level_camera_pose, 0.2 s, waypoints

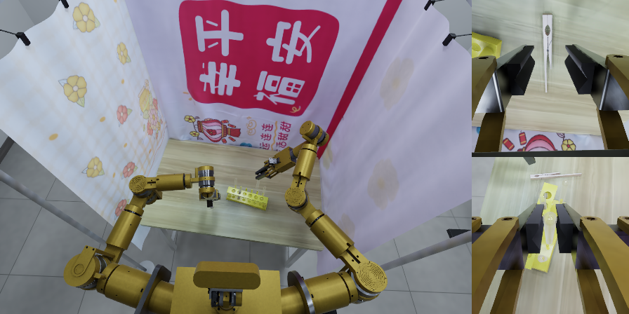R 141 1097 621, -59 81 0, 0 0 100, 12. L -106 1254 564, -4 94 33, -99 0 -11, 33. Camera 1358, 2 83 55, 100 -2 0
R535774405441581500500500600012 L473813391496594533401500489033

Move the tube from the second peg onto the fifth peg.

R537779404441581500500500600000 L473813391496594533401500489035
